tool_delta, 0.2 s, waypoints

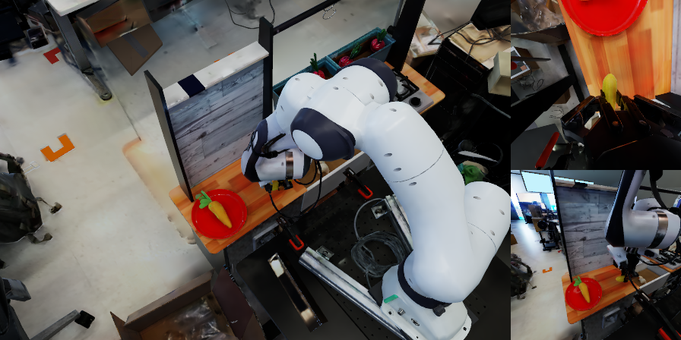R 74 1242 704, -2 100 1, -36 -1 93, 28. Camera 1414, 0 85 52, 100 0 0

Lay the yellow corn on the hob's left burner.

R496494485502498501472
